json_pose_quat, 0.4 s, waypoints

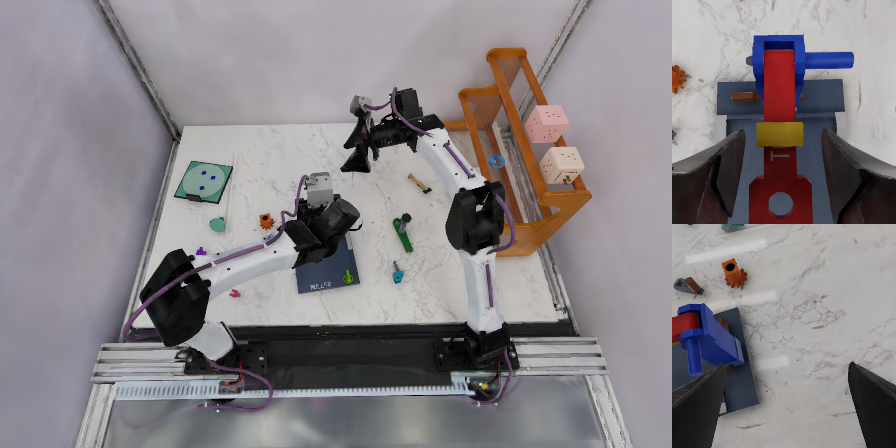R 480 2 197, 5 94 -34, 99 -10 -13, 85. L 316 74 151, 86 10 -51, 12 -99 1, 54. Camera -167 28 953, 50 0 -87, -1 -100 -1
{"right": {"position": [0.480, 0.002, 0.197], "rotation": [0.424, -0.632, -0.518, -0.390], "gripper": 0.085}, "left": {"position": [0.316, 0.074, 0.151], "rotation": [0.027, -0.866, -0.056, -0.497], "gripper": 0.054}}

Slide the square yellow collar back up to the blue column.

{"right": {"gripper": 0.086}, "left": {"gripper": 0.000}}
